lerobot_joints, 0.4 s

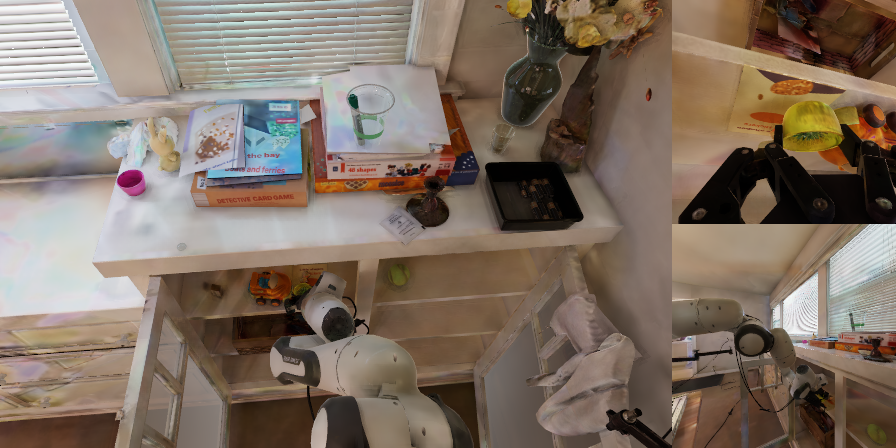R joints -24 80 17 -76 -13 194 -17, 795 -112 50, 66 5 -75, -8 100 0, 57. Camera 229 1 1135, 56 -21 -80, -33 -94 1
{"j1.pos": -24.1, "j2.pos": 79.6, "j3.pos": 17.0, "j4.pos": -76.0, "j5.pos": -13.3, "j6.pos": 194.1, "j7.pos": -16.9, "grip.pos": 64}

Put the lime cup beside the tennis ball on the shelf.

{"j1.pos": -24.2, "j2.pos": 79.1, "j3.pos": 16.9, "j4.pos": -76.7, "j5.pos": -13.3, "j6.pos": 194.5, "j7.pos": -16.5, "grip.pos": 19}
